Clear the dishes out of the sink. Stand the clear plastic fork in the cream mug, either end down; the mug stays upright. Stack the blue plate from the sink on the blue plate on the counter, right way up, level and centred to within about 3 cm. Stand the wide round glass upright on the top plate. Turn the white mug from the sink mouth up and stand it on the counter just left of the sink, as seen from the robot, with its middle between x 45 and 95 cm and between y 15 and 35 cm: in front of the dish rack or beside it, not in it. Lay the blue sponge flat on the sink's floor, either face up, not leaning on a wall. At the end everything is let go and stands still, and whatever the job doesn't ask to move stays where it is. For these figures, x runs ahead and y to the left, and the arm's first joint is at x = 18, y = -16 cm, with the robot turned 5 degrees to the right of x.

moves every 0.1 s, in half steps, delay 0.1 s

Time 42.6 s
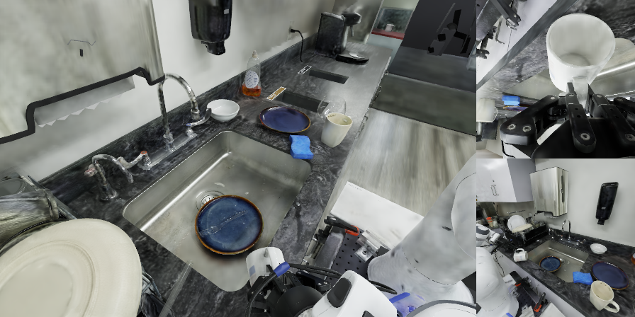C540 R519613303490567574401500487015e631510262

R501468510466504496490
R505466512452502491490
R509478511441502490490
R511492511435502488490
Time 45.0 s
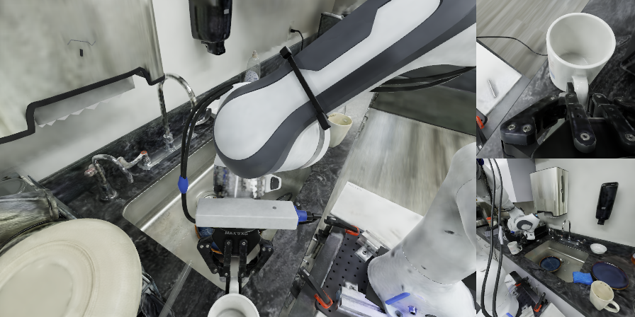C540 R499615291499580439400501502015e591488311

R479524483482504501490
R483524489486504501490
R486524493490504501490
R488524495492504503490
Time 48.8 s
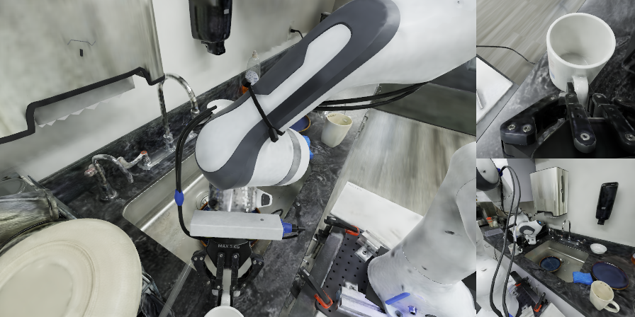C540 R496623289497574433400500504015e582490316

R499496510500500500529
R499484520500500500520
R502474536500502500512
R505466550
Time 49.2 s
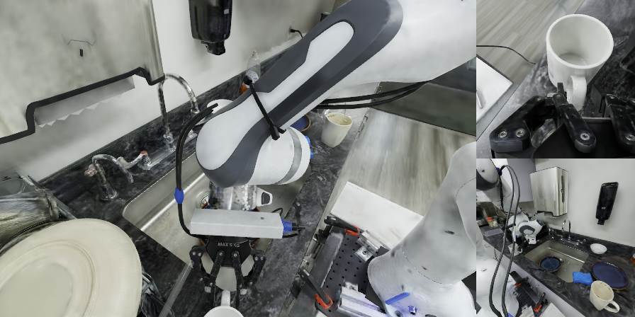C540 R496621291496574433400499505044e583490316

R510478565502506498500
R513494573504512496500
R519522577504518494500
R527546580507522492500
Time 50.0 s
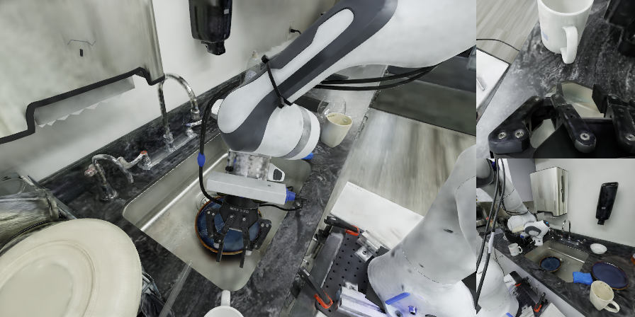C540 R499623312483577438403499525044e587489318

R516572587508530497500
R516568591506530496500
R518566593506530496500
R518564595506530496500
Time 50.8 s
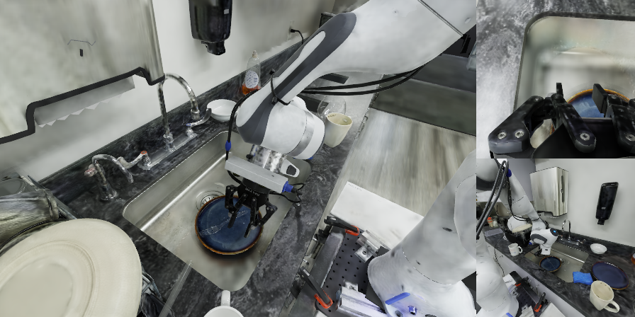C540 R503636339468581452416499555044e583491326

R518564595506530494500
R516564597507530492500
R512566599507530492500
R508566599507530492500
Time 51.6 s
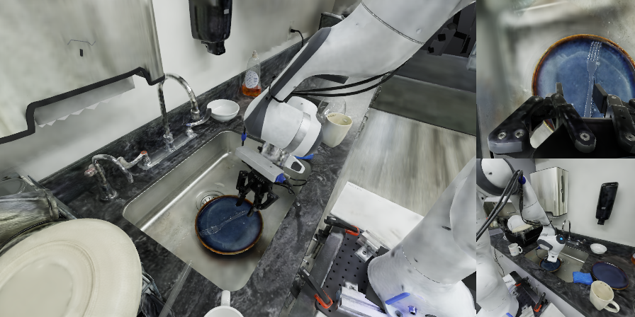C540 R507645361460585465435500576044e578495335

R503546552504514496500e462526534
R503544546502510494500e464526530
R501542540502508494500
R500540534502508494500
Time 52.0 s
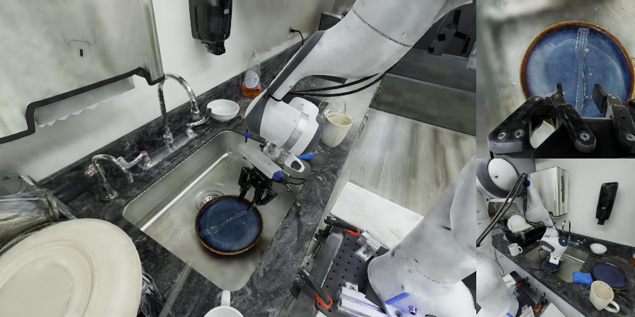C540 R508648368458585469440500580044e576496338

R500538530502508494500
R502538528502508494500
R502538528504506494500
R502538528504506494500
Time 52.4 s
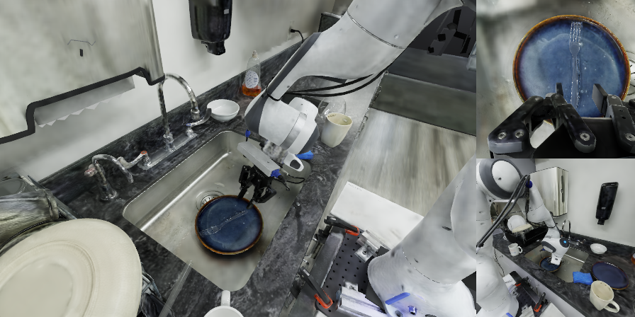C540 R508649371457585470443500582044e575497339

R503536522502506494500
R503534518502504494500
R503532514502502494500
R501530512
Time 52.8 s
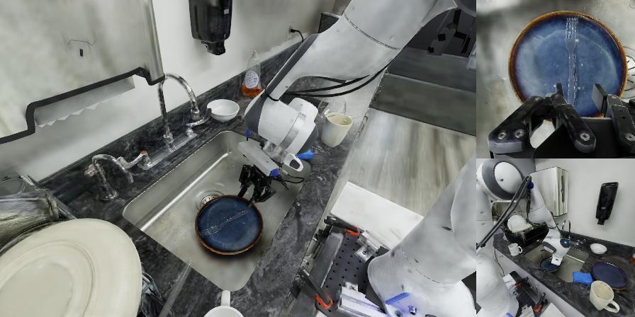C540 R508650372457585471444500583044e574498340

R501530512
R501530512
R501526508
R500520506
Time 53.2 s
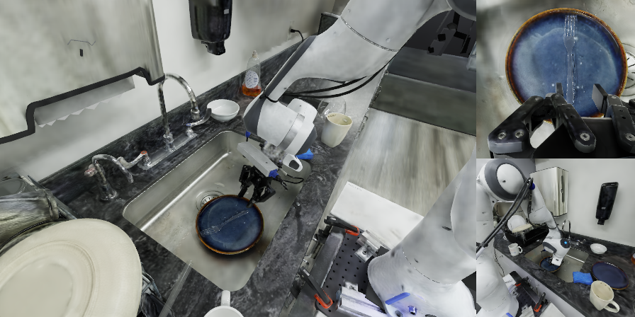C540 R509652373458586472444500583044e573499341

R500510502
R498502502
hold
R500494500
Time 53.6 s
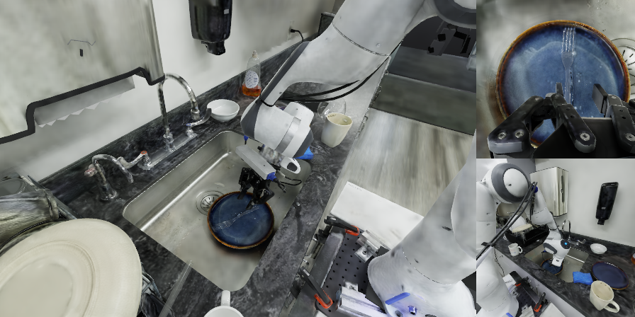C540 R508654374459587472444501583044e571500342

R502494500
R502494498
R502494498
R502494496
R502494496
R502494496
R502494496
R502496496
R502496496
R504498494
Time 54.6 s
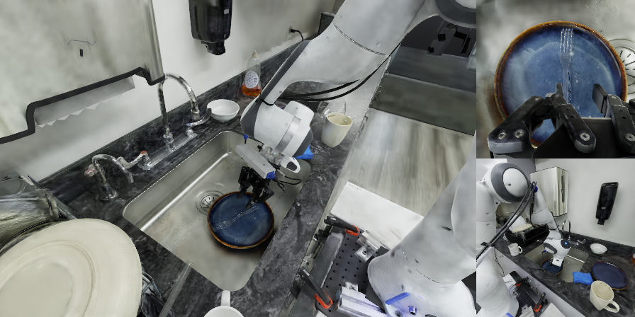C540 R508654374459587473445500583044e571500342

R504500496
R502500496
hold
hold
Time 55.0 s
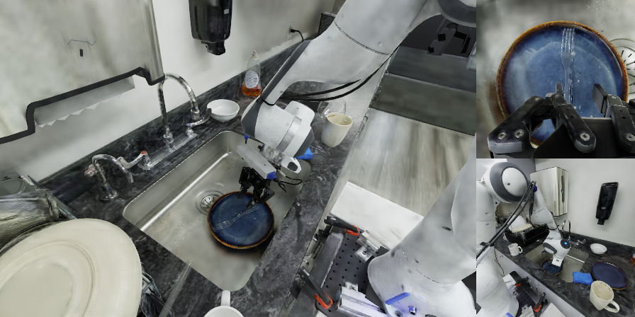C540 R509654374459587472445500583044e572500342

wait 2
R514500507
R529500514500498502500
R541508521500496502500
R547514523
R531528512498494502500
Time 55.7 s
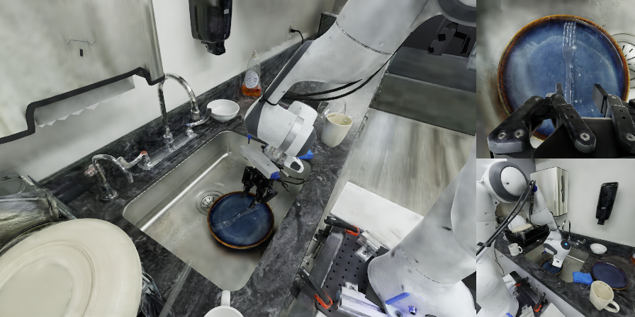C540 R513655376459587473444499583044e572500342

R514540503496494502500
R500540496496496502500
R490544493
R482542495
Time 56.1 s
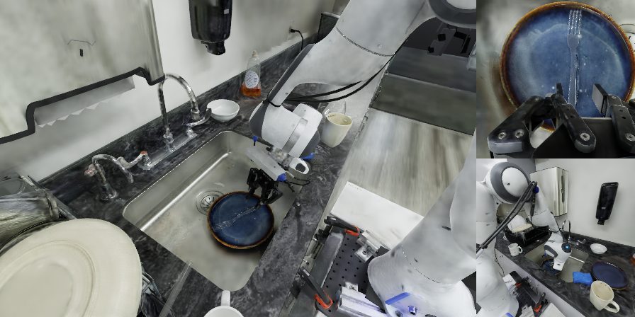C540 R516658375459587472443499582044e572501344

R478540499
R478540503
R480538505
R482536507
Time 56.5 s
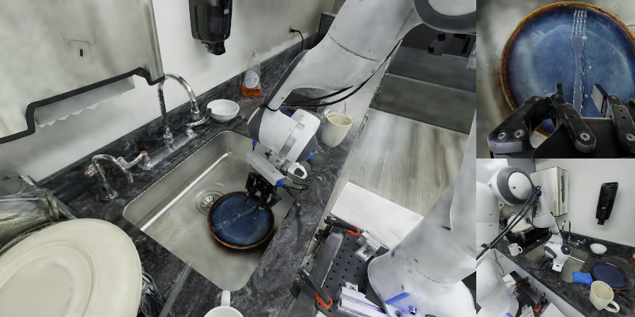C540 R514661373459586471443500582044e570502346

R482536507
R483536509
R485532511
R487528511
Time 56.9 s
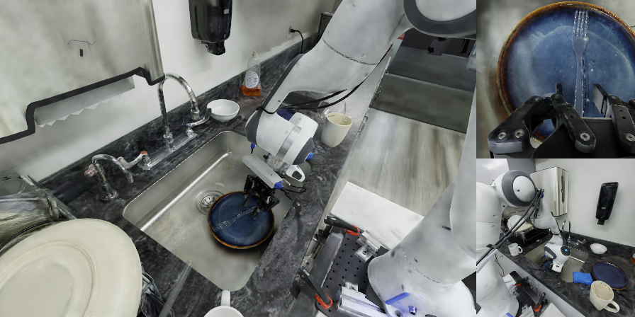C540 R513663372458586471443500582044e568504347

R489524513
R491522513
R491520513502500498460
R491522511502500498460
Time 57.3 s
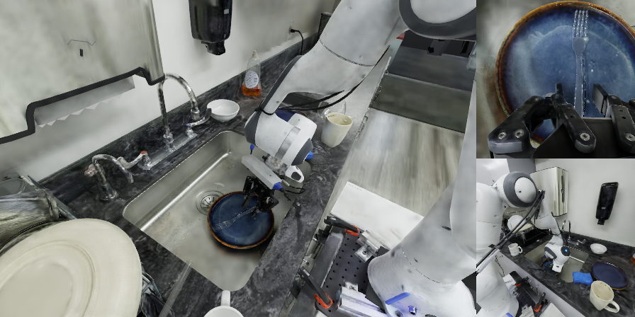C540 R513663373459586471443500582042e567505348

R493520510502500498460
R496516506500500498467
R498510504500500500477
R500502504500500500486
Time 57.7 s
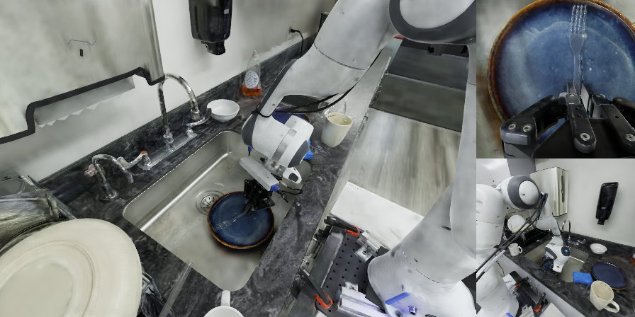C540 R512666374459587471443500582011e566506349

R502500502500500500490
R504500500500500500490
R504500500500500500490
hold
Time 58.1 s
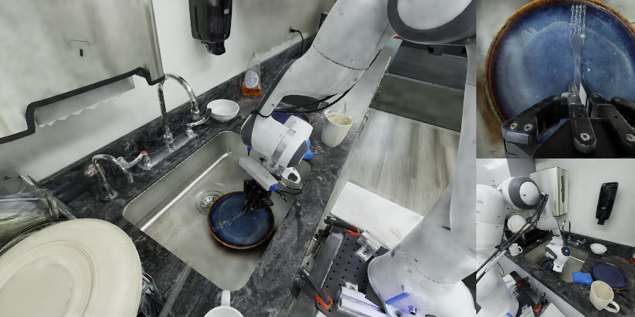C540 R511666374459587471443500582010e566507349

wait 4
R502486498
R502472498
R508452503502500498490
R511432509502500496490
R523416520505500490490
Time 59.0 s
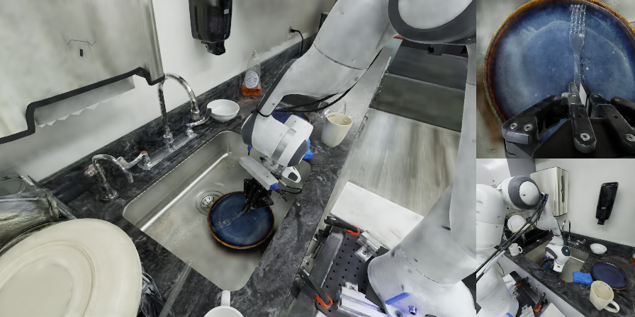C540 R512664375459587472442499582010e567505348

R534404526509502485490
R546404535511504479490
R554406538514506477490
R558410538516506475490
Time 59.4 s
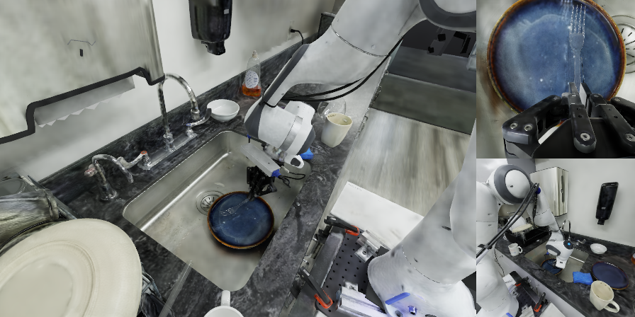C540 R516654384467592477442499582010e573500343

R560414538516506473490
R560416538516506473490
R560418538516506473490
R560418536516508475490
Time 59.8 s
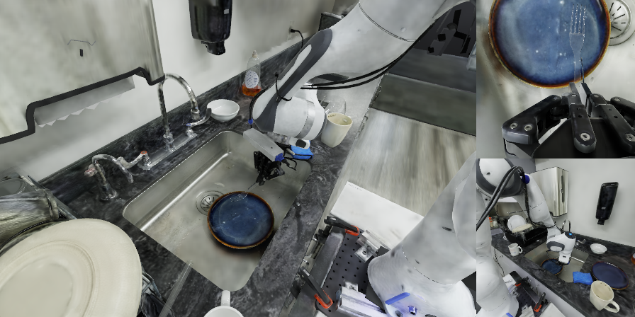C540 R524645393479597487443499582010e580495337

R564418534514508475490
R570410529514508475490
R579404523512508473490
R589394518512508473490
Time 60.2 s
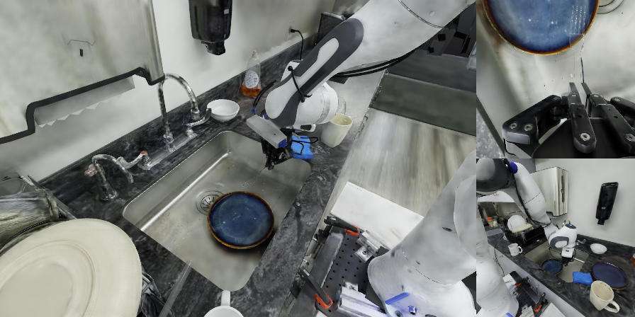C540 R533635403492600497444498583010e588491333

R597388516512508473490
R605384517512508473490
R611384519512510473490
R613384521514510471490
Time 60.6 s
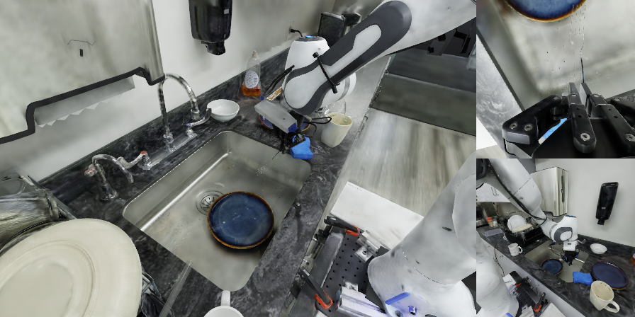C540 R545621409504600504445499583010e598488326

R613384525514510471490
R610382527516510469490
R608382529516510469490
R608384531516510469490
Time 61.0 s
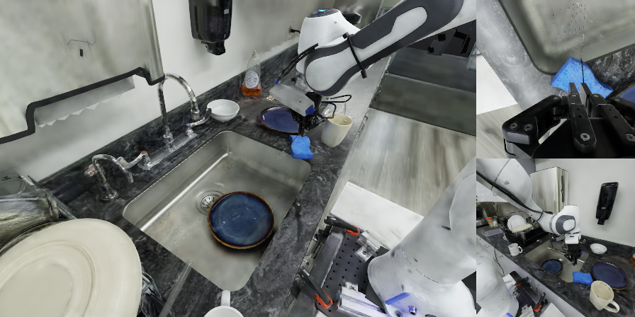C540 R559606415517598512446499584010e606487318

R608386531516510469490
R606394535518510467490
R604402537518510467490
R596416538518510467490
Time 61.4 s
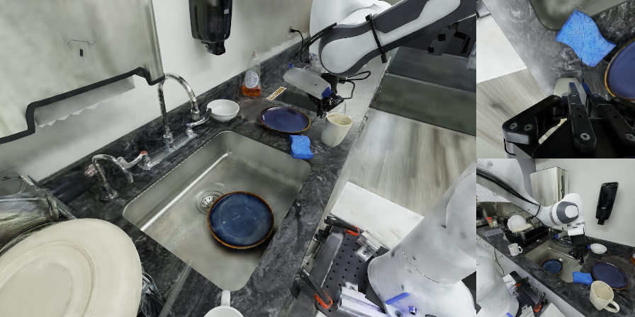C540 R573592421529594519447499585010e610487313

R590426540516510469490
R585432542516510469490
R585434546516510467490
R587434550518512465490
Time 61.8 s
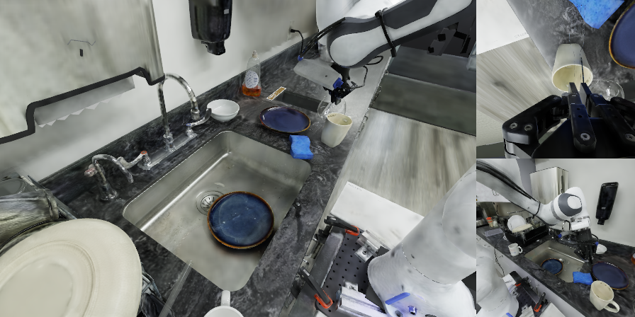C540 R583583428541588526448499585010e611487312

R587436552518512465490
R587438556518512465490
R584438558518512465490
R579446553516512467490
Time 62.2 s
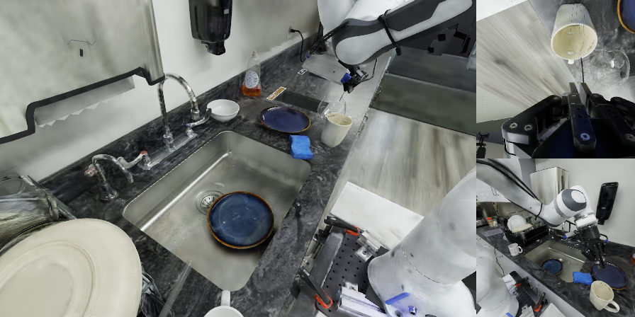C540 R594576436553579532449500586010e609487313

R573454549516512469490
R558480538514510475490
R544502527511510479490
R527528514509508485490
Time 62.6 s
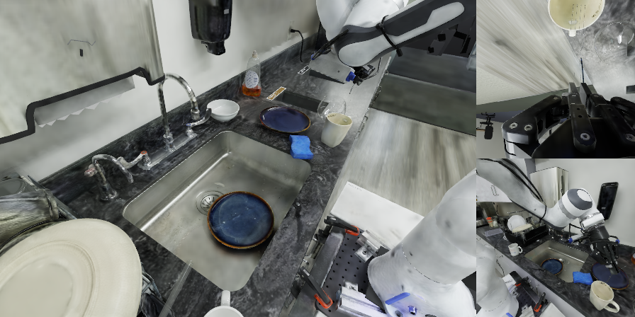C540 R602575442561571534451501587010e607487317

R516548507509508489490
R508562503509506493490
R504572500508504495490
R504572498508502497490
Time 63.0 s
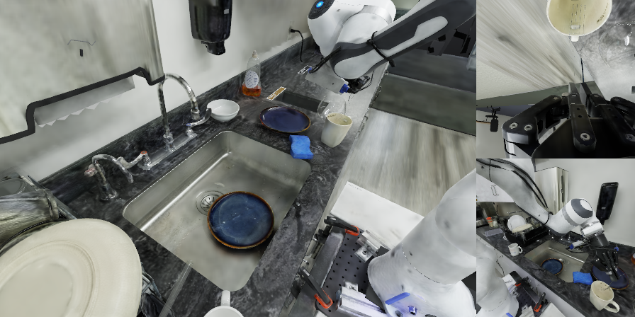C540 R602584443564569533452502588010e603487322

R504566498508502497490
R506546500508502497490
R506536500508502497490
R508526503508502497490
